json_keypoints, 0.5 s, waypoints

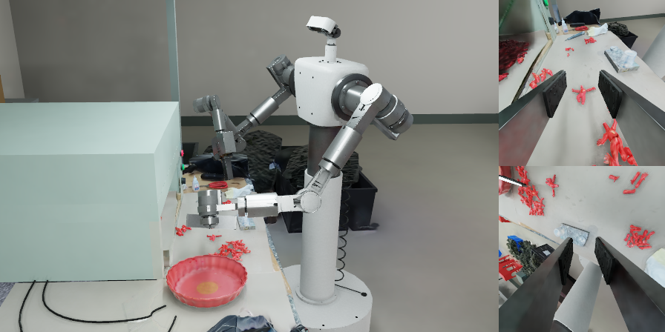R 400 -65 166, -3 42 -91, 4 -90 -42, 28. L 530 155 86, -28 -84 -46, -94 34 -6, 41. Camera 953 1673 878, -33 -88 -34, -94 35 0
{"right": {"points": [403.3, -115.8, 274.3, 398.7, -43.4, 175.8, 400.4, -86.5, 155.6]}, "left": {"points": [563.6, 256.4, 141.1, 502.0, 165.5, 83.9, 558.8, 144.9, 87.6]}}

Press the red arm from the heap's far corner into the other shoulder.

{"done": true}
